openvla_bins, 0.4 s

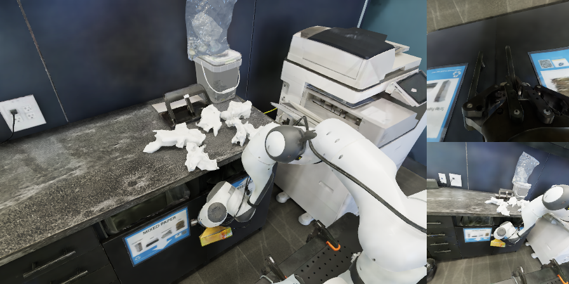R -54 372 1230, -19 37 91, -93 22 -29, 14. Camera 737, 1 -78 -62

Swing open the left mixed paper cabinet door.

143 147 105 123 139 134 1
